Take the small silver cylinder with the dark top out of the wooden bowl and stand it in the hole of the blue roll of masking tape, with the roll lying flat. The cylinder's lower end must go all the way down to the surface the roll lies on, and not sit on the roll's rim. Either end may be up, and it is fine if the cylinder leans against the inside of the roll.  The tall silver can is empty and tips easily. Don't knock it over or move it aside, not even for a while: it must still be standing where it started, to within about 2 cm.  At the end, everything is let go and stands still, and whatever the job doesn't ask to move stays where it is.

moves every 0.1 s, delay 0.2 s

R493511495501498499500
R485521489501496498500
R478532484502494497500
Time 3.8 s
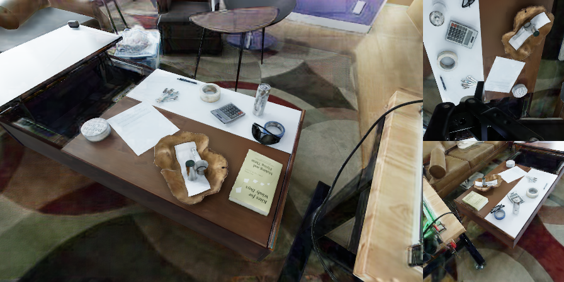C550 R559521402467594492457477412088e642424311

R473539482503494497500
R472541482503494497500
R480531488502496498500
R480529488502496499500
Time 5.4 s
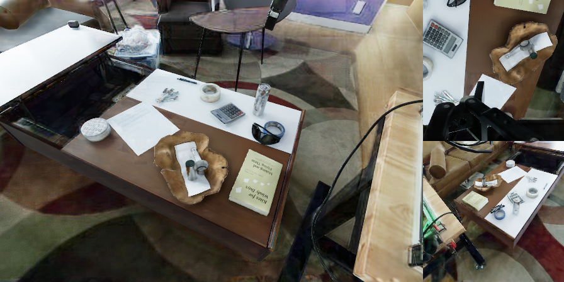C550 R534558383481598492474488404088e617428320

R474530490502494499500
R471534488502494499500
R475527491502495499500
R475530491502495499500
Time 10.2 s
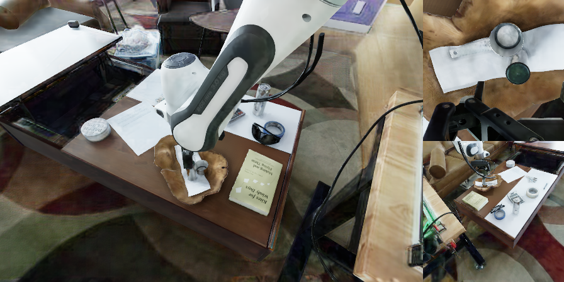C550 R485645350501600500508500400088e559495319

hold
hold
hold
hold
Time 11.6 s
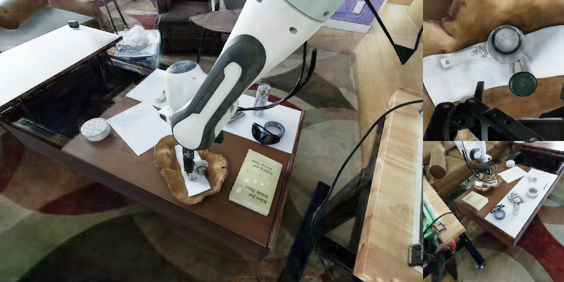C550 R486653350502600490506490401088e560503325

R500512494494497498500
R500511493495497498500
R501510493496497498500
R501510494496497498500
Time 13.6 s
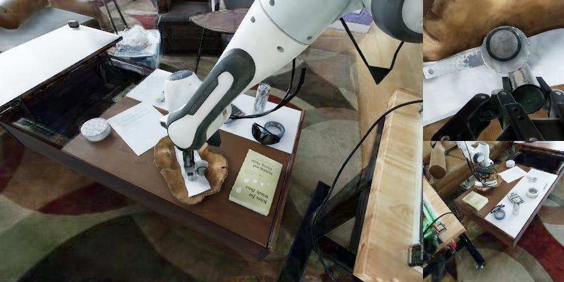C550 R486661348505598482508482402035e561513328

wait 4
R500489502
R499477504
R499456508
R500437511
R514426518500501498490
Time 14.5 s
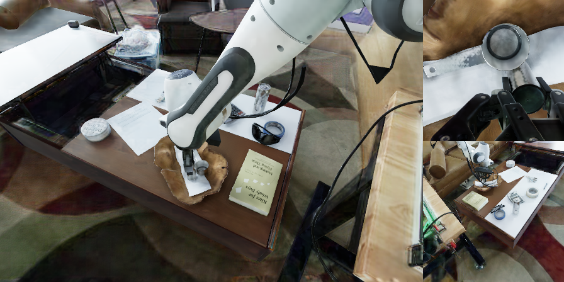C550 R485658349504598482507482402035e561510329

R528423523500502498490
R543440525500504498490
R553458523500506498490
R557473521501508498490
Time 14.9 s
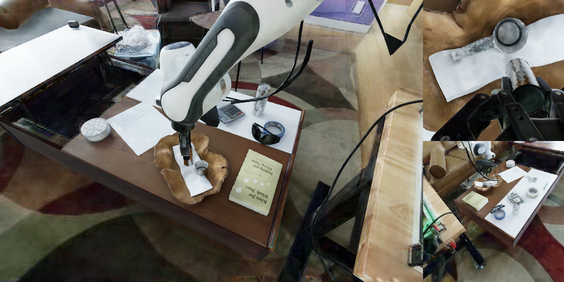C550 R486641356503598483505483402035e562497331

R543483513502506499490
R540487513502506500490
R539489515503507501490
R542489520503508501490
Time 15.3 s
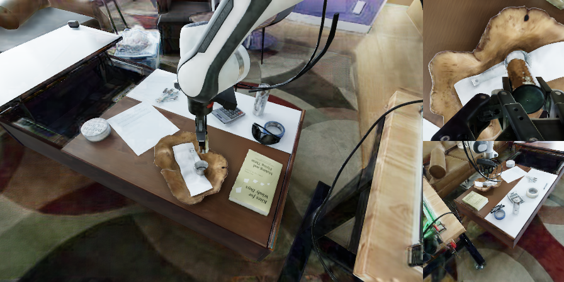C550 R499637363505598481498481402035e565486335

R533488517503506501490
R534487518503507501490
R535487519503508502490
R540487522503509502490
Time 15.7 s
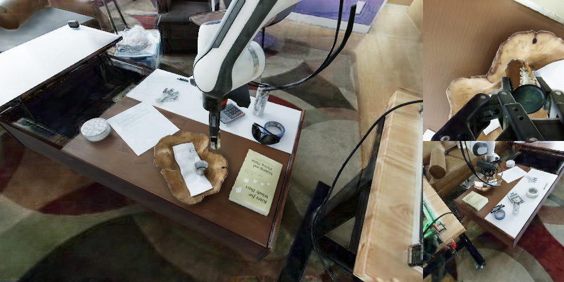C550 R510637369504598482489482402035e568482339

R532487516503507501490
R533487518503507501490
R534487518503508501490
R539487522504509502490
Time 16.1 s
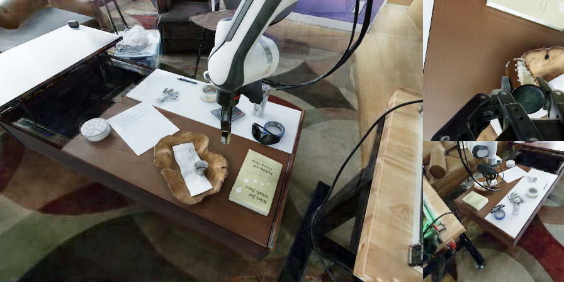C550 R519637374503598482482483403035e571479342

R531488517503507502490
R533487518503507501490
R534487519503508501490
R537487521504509501490
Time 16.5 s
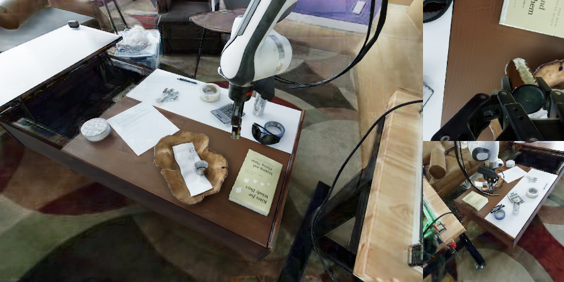C550 R529637381501598482474483405035e574477346

R529487516504507501490
R532487518504507501490
R533487519504508501490
R538487523504509501490
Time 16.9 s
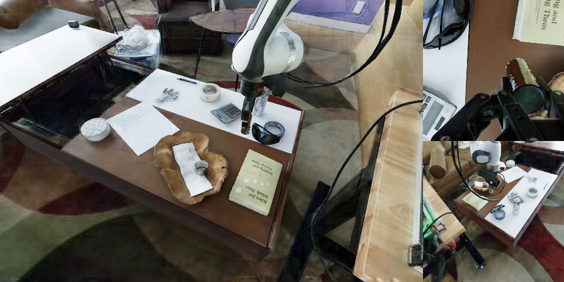C550 R539637387500599484465485408035e578475350

R530488518503506501490
R532488519503506501490
R533488520504507501490
R537488523504508501490
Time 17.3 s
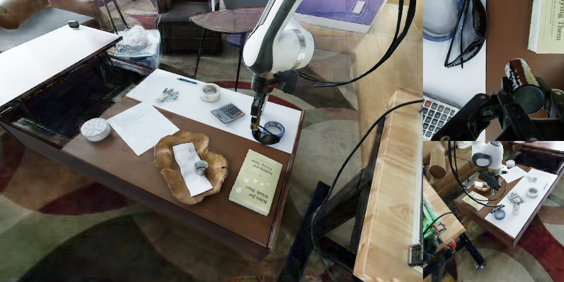C550 R548637392499599484459485410035e582474354

R529488517504506501490
R531490518503506501490
R532492520504506501490
R536494523504507501490
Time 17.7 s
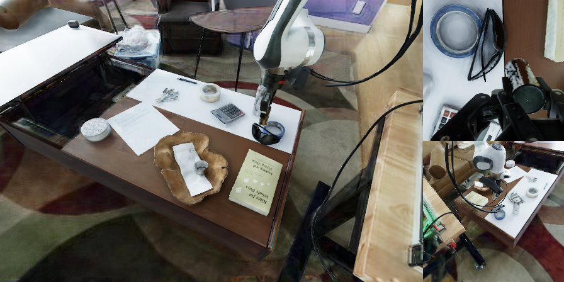C550 R558637398498599485452486414035e586473358

R528493517504505501490
R527501517503503501490
R525508516503501501490
R523514516503501501490
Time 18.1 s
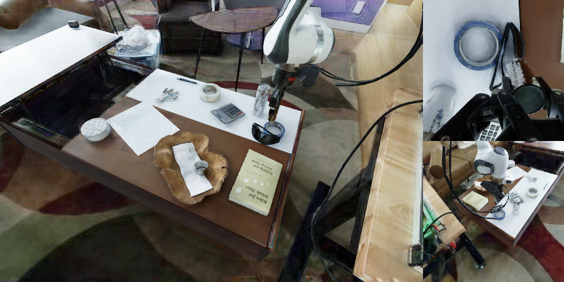C550 R568638404497599486447486416035e590474362

R520516516503501501490
R512518514503500501490
R505518513504500501490
R500517511504500501490
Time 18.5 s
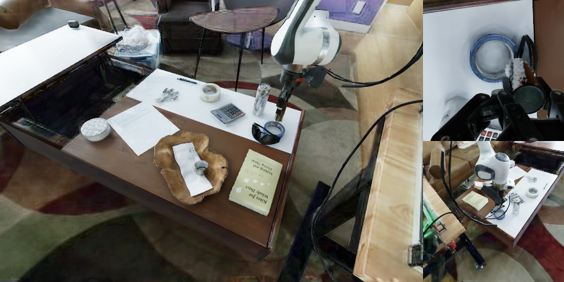C550 R576642407497599485446486417035e594477366

R497515510504500501490
R497513509504499501490
R497511510504499501490
R498510510504500501490
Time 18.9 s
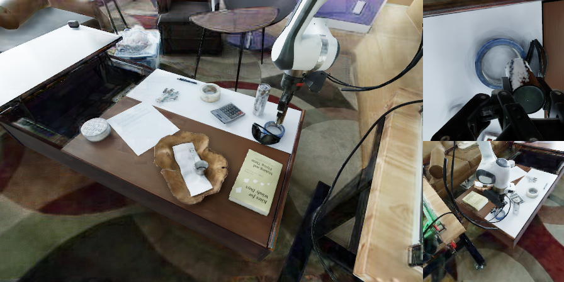C550 R577647407497599485446486417034e594480368

R499509510503500501490
R499508510503500501490
R498505509503500501490
R497503508503500501490
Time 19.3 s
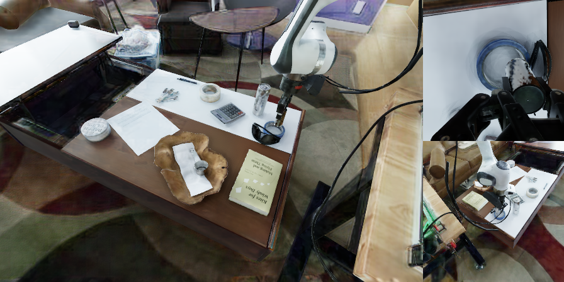C550 R577650408497599485446486417034e594483369

R497501508503500501490
R497500507503500501490
R497499507503500501490
R497499507503500501490
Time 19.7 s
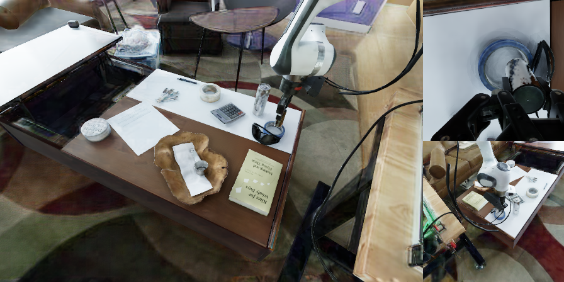C550 R577651408497599485446486417034e594484369

R498499506503500501490
R499499504
hold
hold
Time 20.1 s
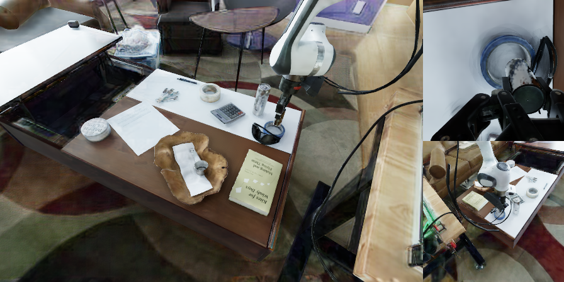C550 R576650410496599488446488417034e594484370

hold
hold
hold
R501511498
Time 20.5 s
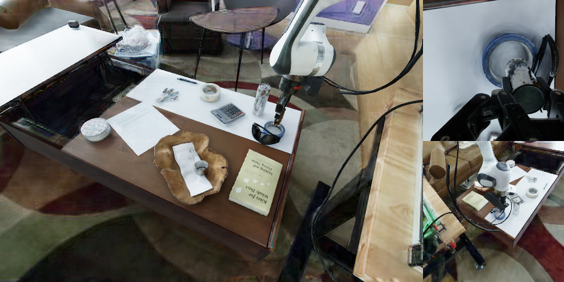C550 R576651410496599488446488417035e595486370

R501520498
R500526499
R500528501
R499526503
R498521504
R497517505
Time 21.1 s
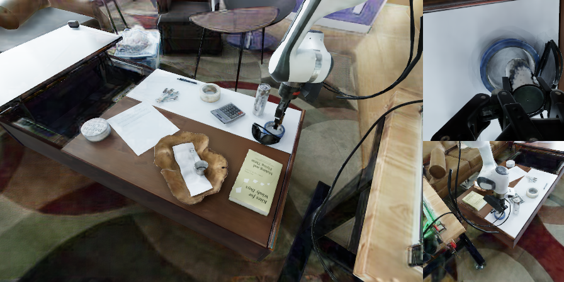C550 R577657408497599488446488417035e594490371

R497514505
R497512505
R498512504
R498512504
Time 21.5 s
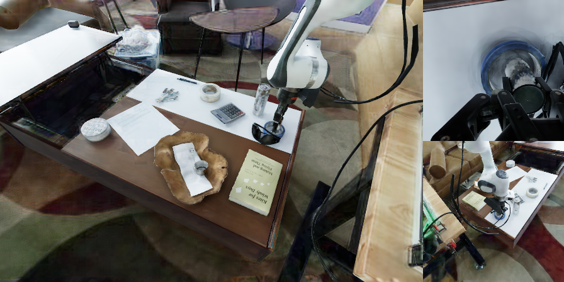C550 R577662409496599488446488417035e594495372

R499509503
R499506503
R499504503
R498502503
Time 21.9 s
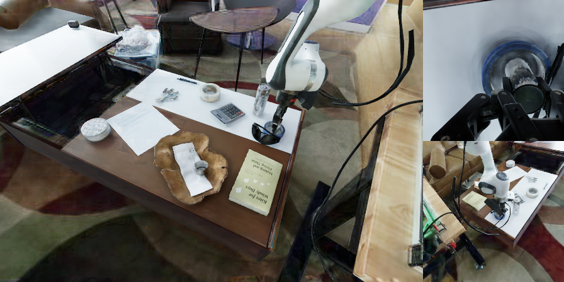C550 R577664409496599488446488417035e594497372

R498502503
R499501502
hold
hold
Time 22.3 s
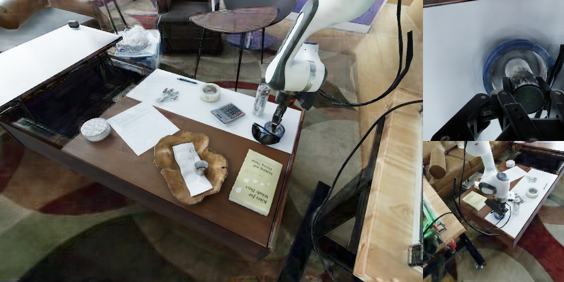C550 R576664410496599489446488417035e594498372

hold
R500501499500499500526
R500501499500499500526
R500501499500500500526
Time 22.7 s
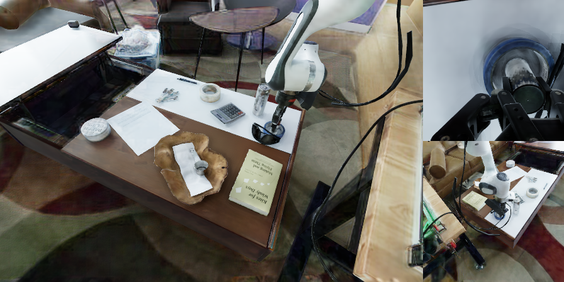C550 R576664410496599489446488417038e594498372

R501501500500500500518
R500500500500500500508
hold
hold
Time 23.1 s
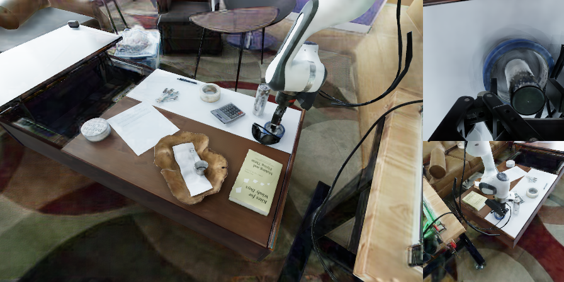C550 R576665410496599489446488416061e594498372

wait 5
R501490501
R501480502
R502460504500500500510
R504441505499500500510
R507432502499500499526
R510429497497500499518
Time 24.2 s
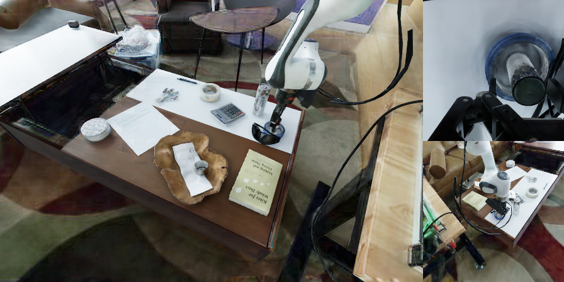C550 R575660413495599491446489416070e595493372

R510441491496500498516
R510454488496500498507
R509471486497500498500
R508482485497500498500
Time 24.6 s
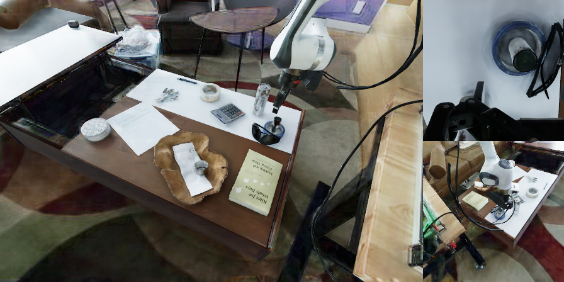C550 R576643416494599491447489416088e597481370

R507489486497500498500
R506492488497500498500
R505491490498500498500
R504491491
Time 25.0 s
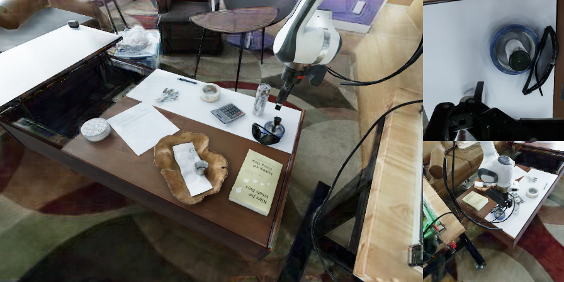C550 R577642415494599490447489416088e597478369

R503491492
R502492495
R501495497
R501498499
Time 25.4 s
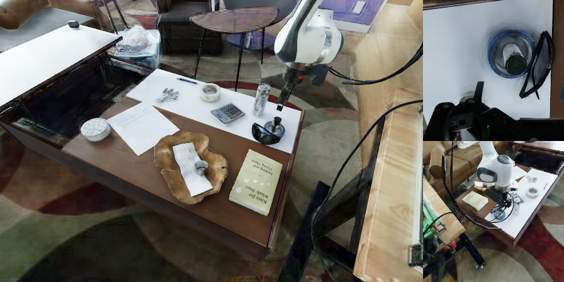C550 R577640413496599489447488416088e597476368

hold
R500502500
R499502501
R499502501
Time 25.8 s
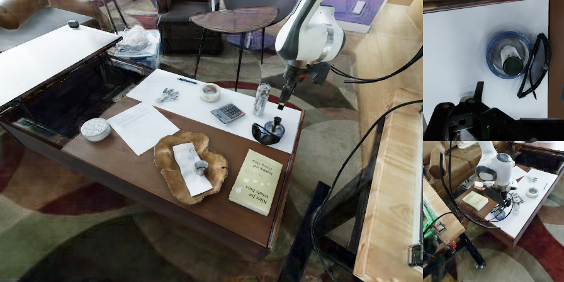C550 R578639412496599489447488416088e596475367

R499502501
R499502501
R499502501
R499502501
R499502501
R499502501
R499502501
R499502501
R499502501
R499502501
R499502501
R499502501
R499502502
R498501502
R499501502
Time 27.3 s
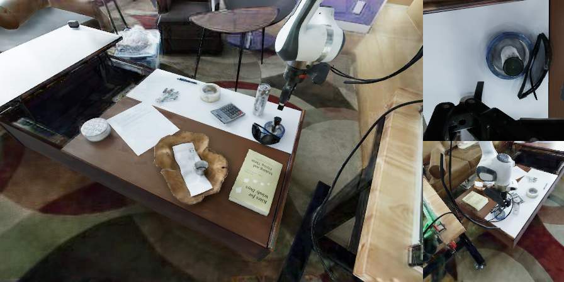C550 R578640412496599489446488416088e596475367

done
